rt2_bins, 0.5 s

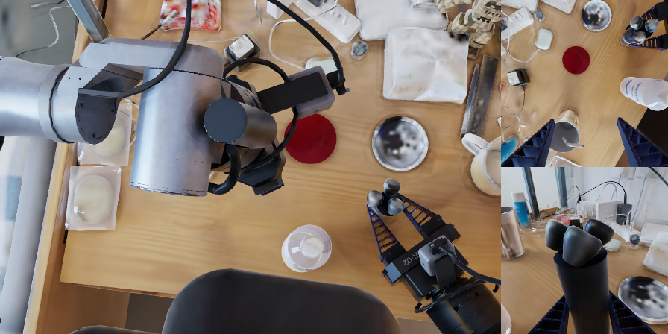R 288 -177 79, 74 66 -17, 66 -75 0, 39. L 317 4 285, 18 -30 -93, -86 -50 0, 68. Camera 144 0 1119, 16 2 -99, 13 -99 0

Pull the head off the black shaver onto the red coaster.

0 124 124 127 141 112 128 255 128 128 128 128 128 128 88
